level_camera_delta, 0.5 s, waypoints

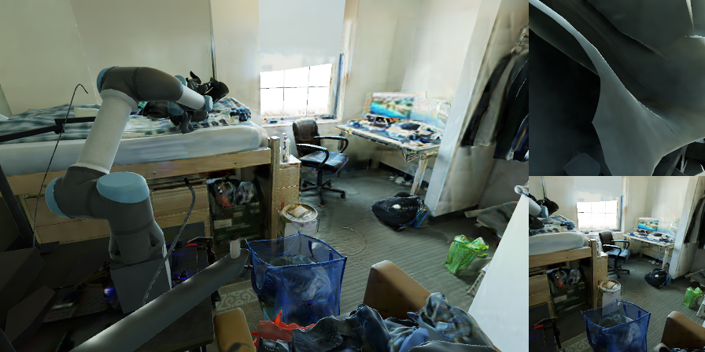R -492 224 1556, -19 63 75, 90 41 -12, 85. Camera 1434, 0 39 92, 100 0 0

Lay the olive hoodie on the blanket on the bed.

R492496505479499495501
